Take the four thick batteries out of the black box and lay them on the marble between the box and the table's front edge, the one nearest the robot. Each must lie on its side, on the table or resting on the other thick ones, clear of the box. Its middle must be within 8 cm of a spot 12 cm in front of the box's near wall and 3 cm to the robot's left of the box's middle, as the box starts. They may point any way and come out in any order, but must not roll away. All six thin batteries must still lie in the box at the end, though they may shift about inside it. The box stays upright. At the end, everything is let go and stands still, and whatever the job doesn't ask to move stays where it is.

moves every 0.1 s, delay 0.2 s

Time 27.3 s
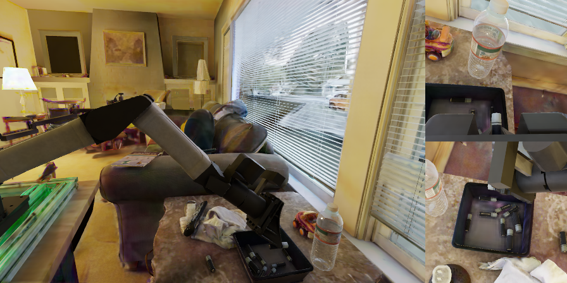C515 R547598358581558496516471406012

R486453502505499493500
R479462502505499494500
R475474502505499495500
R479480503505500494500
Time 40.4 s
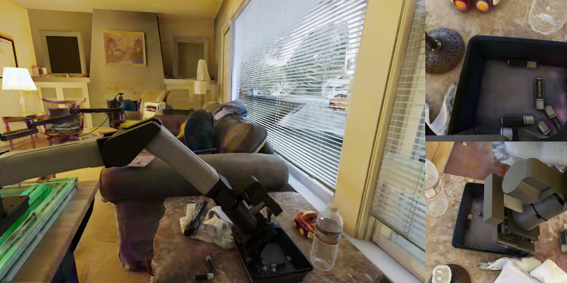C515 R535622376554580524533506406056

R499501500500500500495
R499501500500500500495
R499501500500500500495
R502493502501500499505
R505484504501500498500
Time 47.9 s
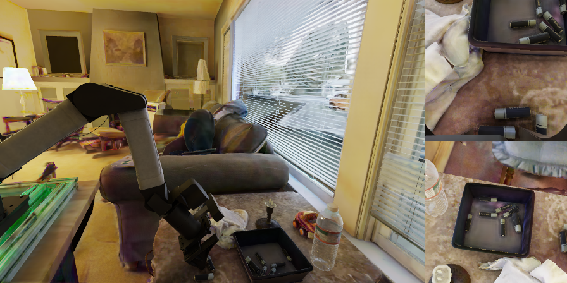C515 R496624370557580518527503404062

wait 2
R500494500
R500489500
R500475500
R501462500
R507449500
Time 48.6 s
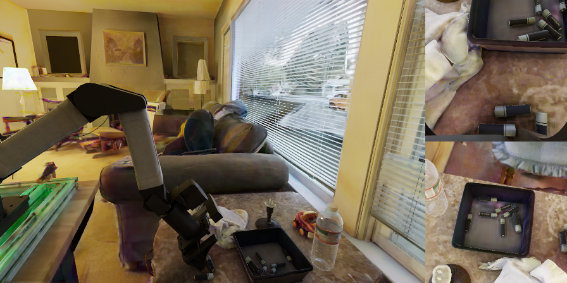C515 R495624370557580518526503404061

R515442501500499499500
R531444497501499502500
R543449493500498507500
R547456491500498509493
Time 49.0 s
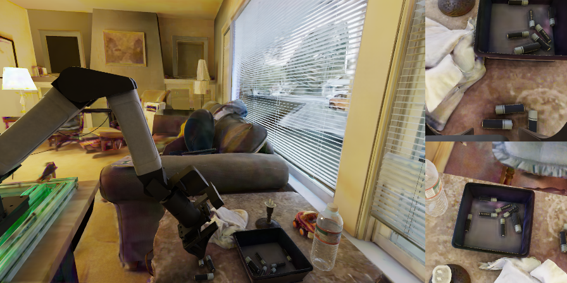C515 R497613370557580518526503404061

R539464487500498510493
R521483486499497515500
R498504489499496518500
R498518491499495519500
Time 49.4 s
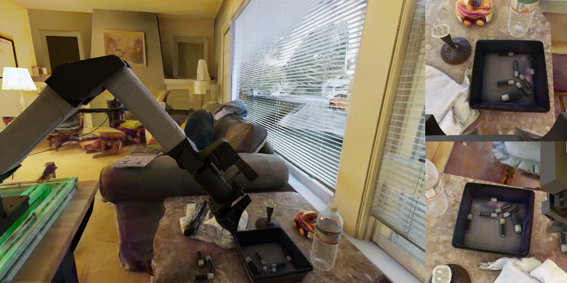C515 R519594369560578518525503403052

R506522491500496517500
R511517492500496512500
R508519491500497509500
R501520492500497507500
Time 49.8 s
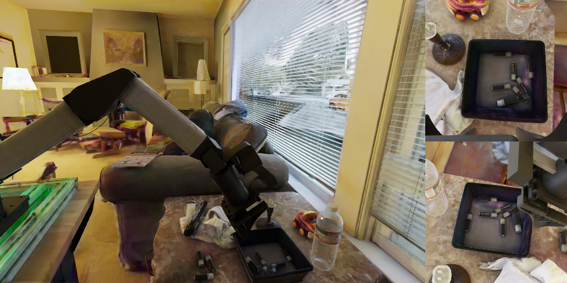C515 R526598368551584518526505403054

R504522495501497505500
R504521496501497505500
R504516496501498504500
R505508495501498502500
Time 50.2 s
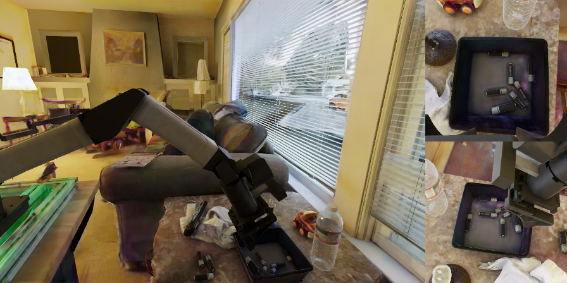C515 R529605366546587518526506404054

R504503495501498502500
R504502496
R505504496
R502506496502498502500
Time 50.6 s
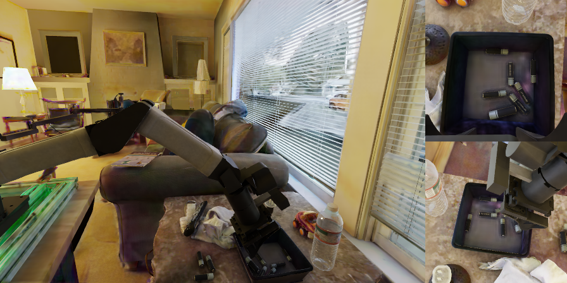C515 R530610366545588517526506404054

R501507496501498502500
R500506495501498502500
R501503496501498502500
R501499496
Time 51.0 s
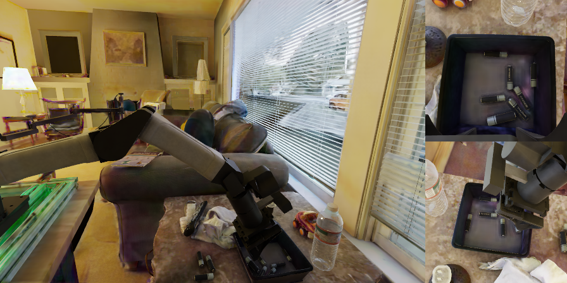C515 R532612366545588518526506404054

R500497496
R499497496
R499497497
R499497497
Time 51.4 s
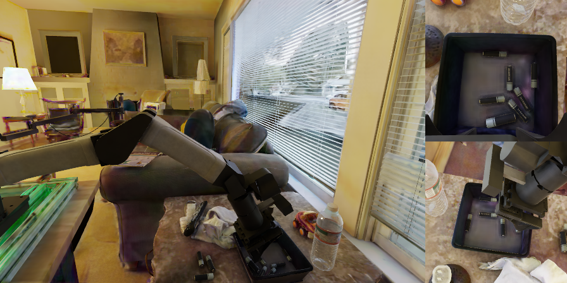C515 R532613366545588518526506404054

R500497497
R500498498
hold
R498501501
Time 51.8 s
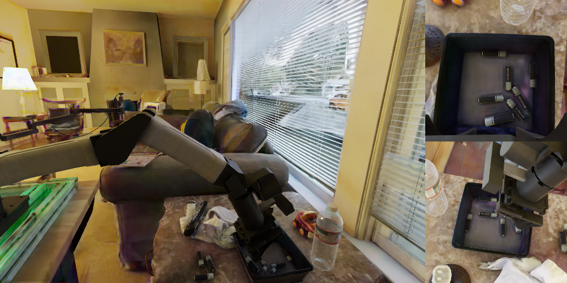C515 R532612365544588519527507404054

R498502502
R499502501
R499502501
R499502501
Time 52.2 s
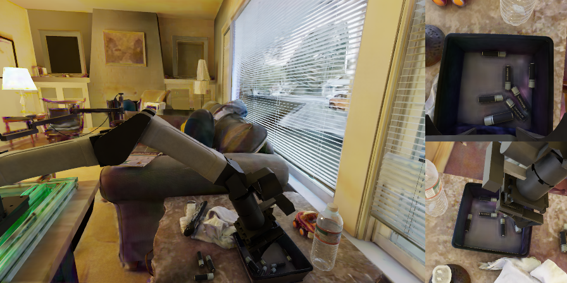C515 R532612364543588519528508404054

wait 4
R504505500500500499500
R507508502500500498500
R511513503499500497500
R513512504499499496500
R515505503499500495500
R510501502499500496500
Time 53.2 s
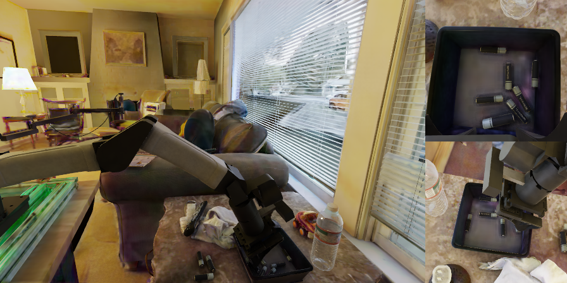C515 R532617364542588519528508404054

R507499502499500497500
R506499501
R505501501499500498500
R504502501
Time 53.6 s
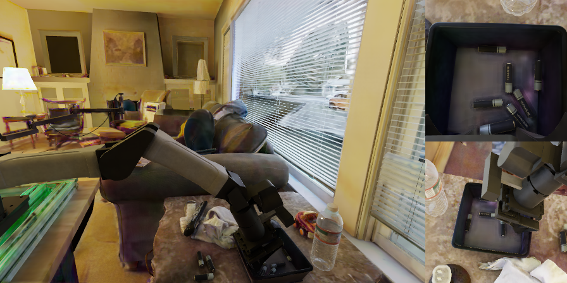C515 R533620365543588519528508404054

R502504501498500499500
R502504501
R502503501
R502503501
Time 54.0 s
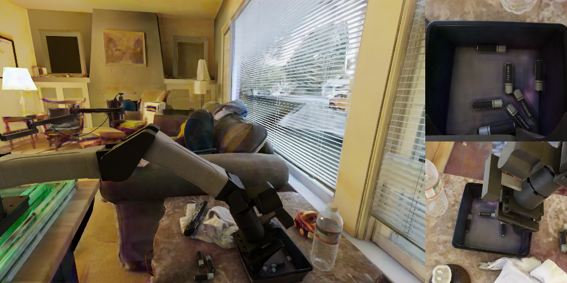C515 R533621365543588519528508404054

R501502501
hold
hold
hold
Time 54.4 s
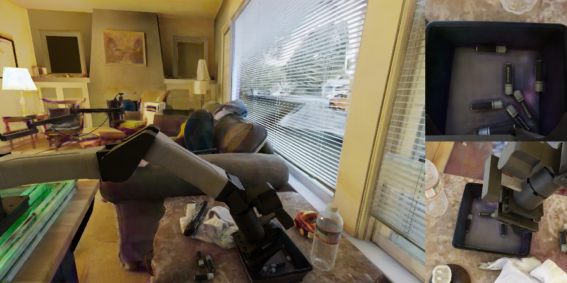C515 R533622365543588519528507404054

hold
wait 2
R500500500500500501490
R500500500500500501490
R499499500500500501495
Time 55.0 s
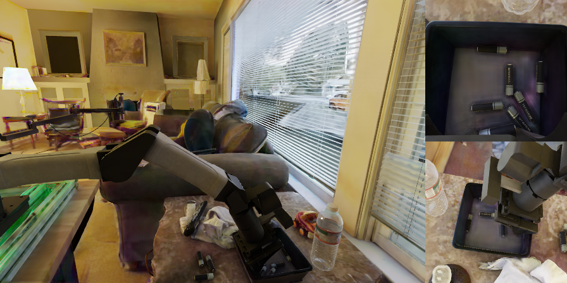C515 R533622365544588518528506404052

R498499500
R497499500
R502491499501500500506
R506483498501500498500
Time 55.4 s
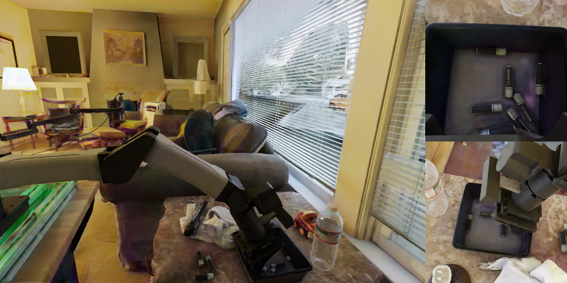C515 R534622365544588518528506404050

R514465499501500494500
R523447500502500491500
R525431501502501489500
R526433501502501489500
R528424501502501487500
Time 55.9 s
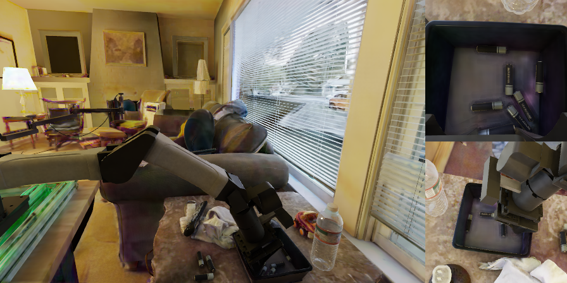C515 R533621365543588518528506404050

R521423501502501489500
R510424499501502493500
R502424499501502496500
R497424499500503497500
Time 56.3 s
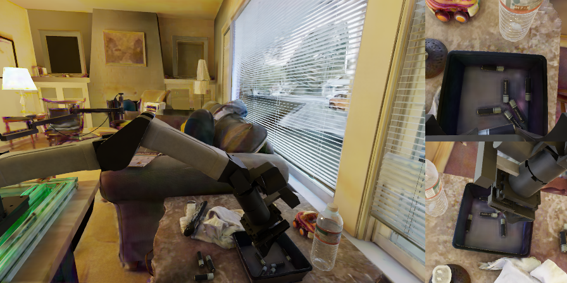C515 R537607365548585519528505404050

R489444499500503498500
R482465499500504500500
R478485500500505501500
R483495500500505499500
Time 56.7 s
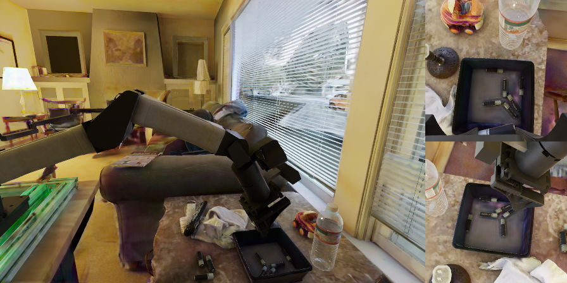C515 R534592365547586518528505404050

R490493501500505496500
R499485501501505493500
R512473502502505490500
R517467503502504488500
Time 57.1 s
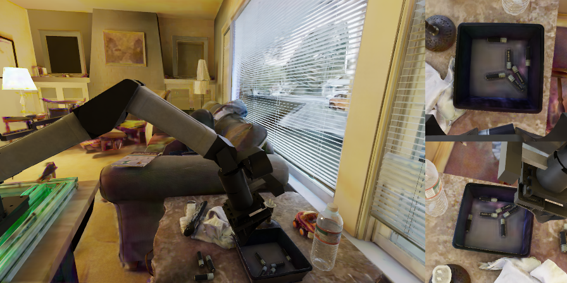C515 R521600364537592514525505403050

R518467503502504488500
R513471503502504490500
R511475503502503491500
R510477502502503492500
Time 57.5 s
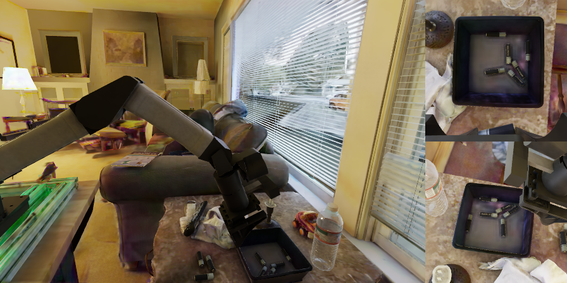C515 R519600364538592513523504403050

R509477502502503492500
R511475502502503491500
R514472503502503491500
R517470503502503490500
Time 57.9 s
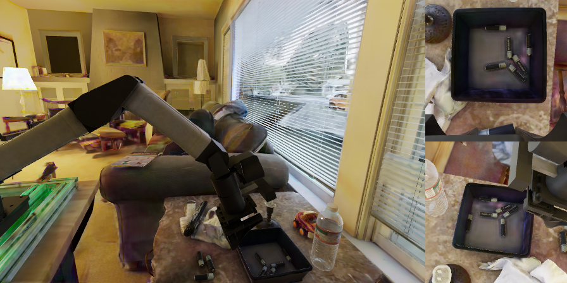C515 R517602364537592513522505403050

R519470503502502490500
R519470503502502490500
R518470503502502490500
R518470503502502490500
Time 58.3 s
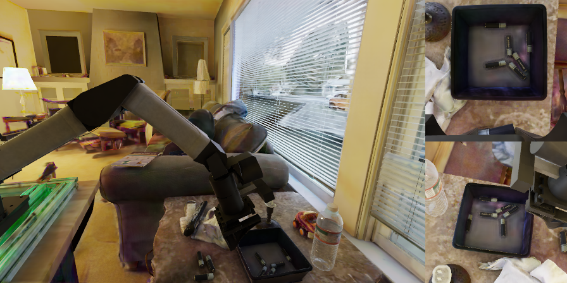C515 R516603364537592512521505402050

R517472502502502491500
R513481502501501493500
R505493501
R498504500
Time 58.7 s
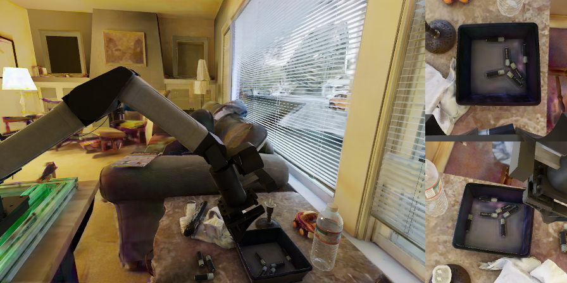C515 R520596365544589513520504402050

R494508499500500503500
R495507499500500503500
R496506499
R496506499
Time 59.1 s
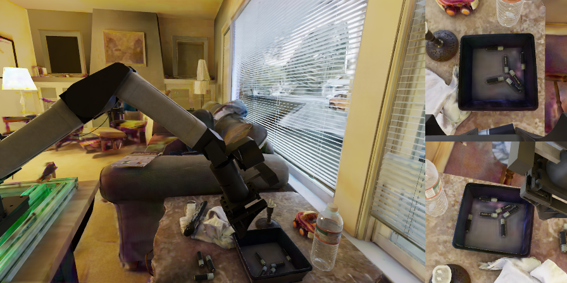C515 R522594365547587513520504402050

R496506499
R496506499
R497505499
R498505499
R499504499
R500504499
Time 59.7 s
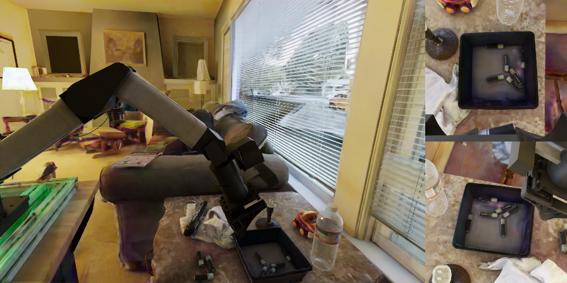C515 R521594365546588513520504402050

R500504499
R501502499
hold
R502499500
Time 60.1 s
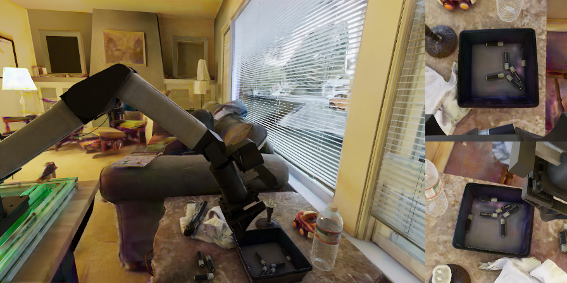C515 R520595365544589513520504402050

R502498500
R502498500
R502498500
R502498501
R502499500
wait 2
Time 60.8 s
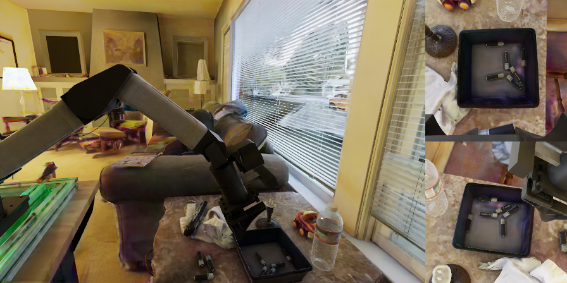C515 R521595365545589513520504402050

hold
R494505501
R487509501
R475518502500501499500
R466520503
R471510506500501495500
R481500509501501490500
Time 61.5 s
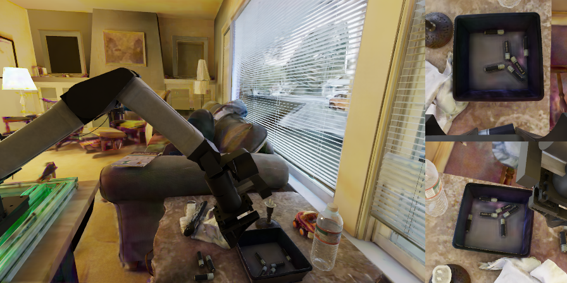C515 R513603364541591512519505402050

R488495510502502486500
R489497509502502486500
R487502508502502487500
R485507508501502489500
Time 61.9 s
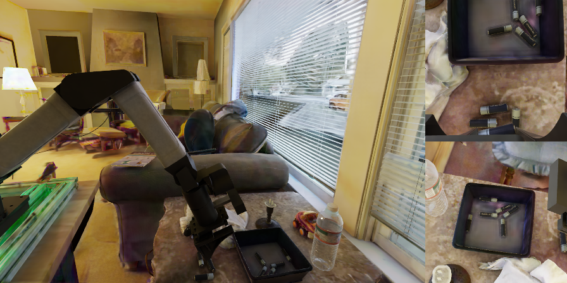C515 R499612364539591511519504402050

R487505507501502489500
R492506506501502491500
R496508505501502492500
R500510503501502494500
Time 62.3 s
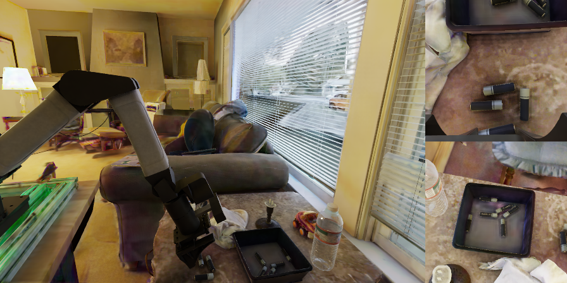C515 R489619365541590511518503402050

R497515502500501497500
R493515500
R491512500
R494505501
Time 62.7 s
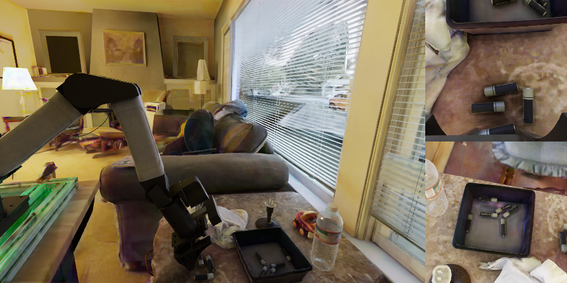C515 R489622366546588511517504401050

R496501501
R495502501500500500515
R494502501500500501515
R493502501499500501511
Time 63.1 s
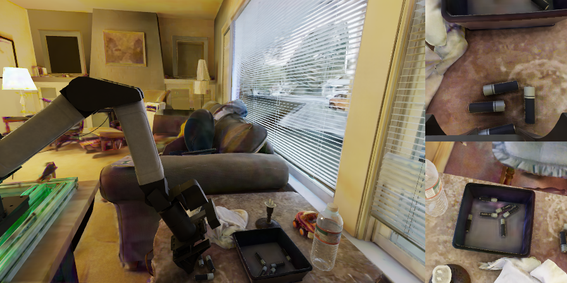C515 R489624366546588511516504401051

R493502501
R493502500
R495501500
hold
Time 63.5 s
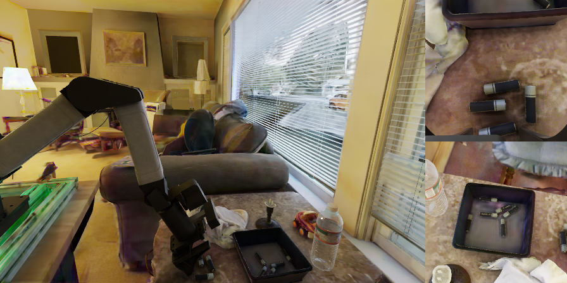C515 R488624366546588511517503401063

hold
R499495499
R499491499
R499479499
R499468499
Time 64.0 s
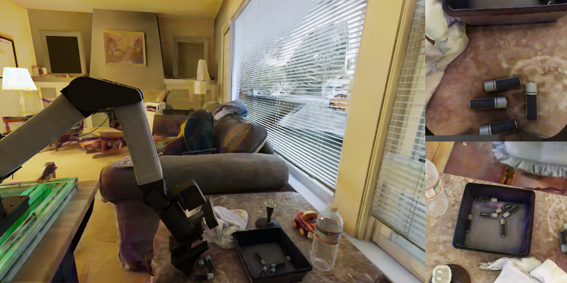C515 R487624366546588510517503401063

R502456500
R507448501
R504444498500499498511
R496444494499498500511
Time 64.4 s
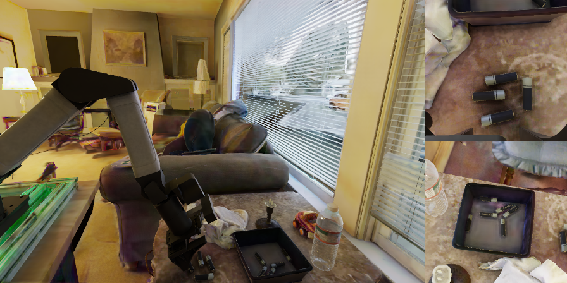C515 R486618365545589510516503401063

R488444488498497501506
R484444484497496502500
R484454485497495502500
R487465486498496502500
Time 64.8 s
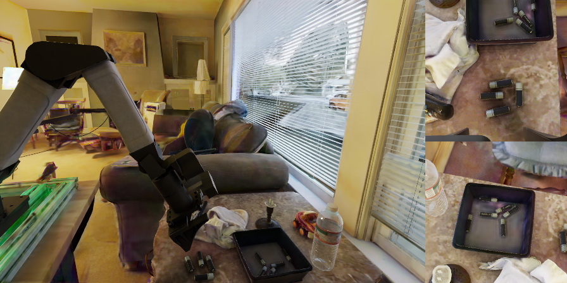C515 R486601365547587511518502402075

R489481490498496503500
R490491493499497504500
R492495495499498503500
R496494496
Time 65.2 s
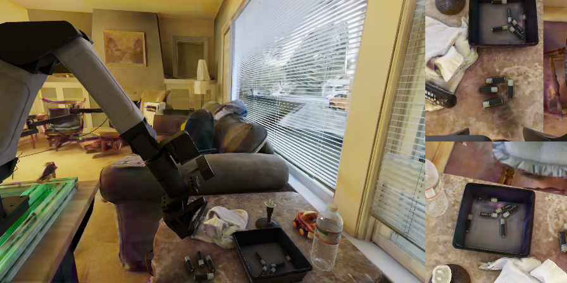C515 R484591362547588510520500402074

R498493497
R499492497
R500492498
R501493499
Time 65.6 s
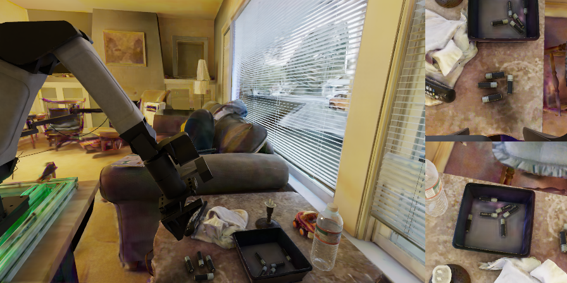C515 R483591362545589509520500402074

R501496501
hold
hold
hold
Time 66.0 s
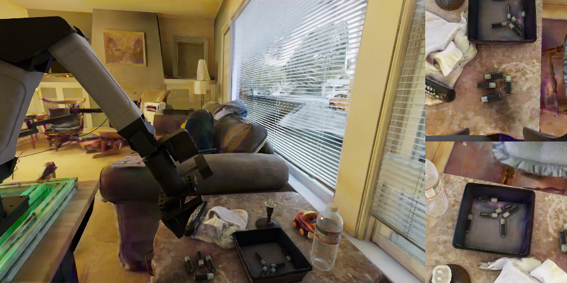C515 R483589361546589509521499402074

hold
hold
hold
hold
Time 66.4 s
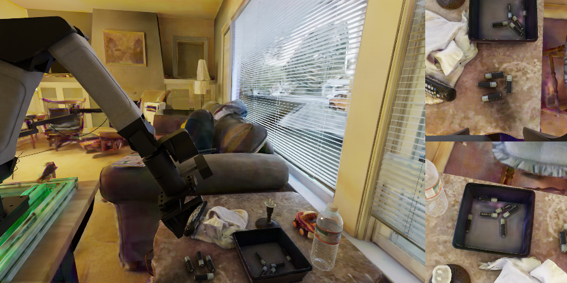C515 R483589361545589510521500402074

hold
hold
hold
hold
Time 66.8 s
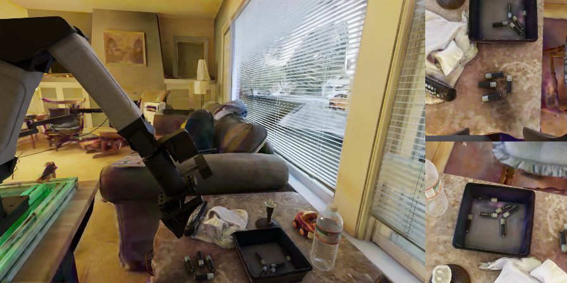C515 R483589361545589510521500402074

hold
hold
hold
hold
